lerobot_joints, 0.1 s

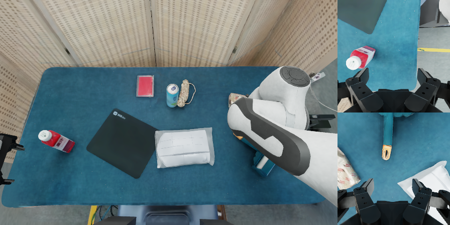R joints 0 -3 -4 -142 2 141 75, 473 -278 177, 2 2 -100, -82 57 -1, 67. L joints 17 -40 19 -154 13 115 71, 270 460 298, 0 0 -100, -100 -1 0, 85. Camera 209 5 860, 40 1 -92, 3 -100 0
{"right_j1.pos": 0.3, "right_j2.pos": -3.0, "right_j3.pos": -3.8, "right_j4.pos": -142.2, "right_j5.pos": 1.7, "right_j6.pos": 140.7, "right_j7.pos": 74.7, "right_grip.pos": 79, "left_j1.pos": 17.5, "left_j2.pos": -39.8, "left_j3.pos": 18.8, "left_j4.pos": -153.6, "left_j5.pos": 13.3, "left_j6.pos": 114.8, "left_j7.pos": 70.7, "left_grip.pos": 100}

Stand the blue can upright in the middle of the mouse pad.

{"right_j1.pos": 4.5, "right_j2.pos": 3.9, "right_j3.pos": 0.4, "right_j4.pos": -132.5, "right_j5.pos": -0.7, "right_j6.pos": 137.0, "right_j7.pos": 83.8, "right_grip.pos": 85, "left_j1.pos": 17.5, "left_j2.pos": -39.7, "left_j3.pos": 18.8, "left_j4.pos": -153.6, "left_j5.pos": 13.3, "left_j6.pos": 114.8, "left_j7.pos": 70.7, "left_grip.pos": 100}
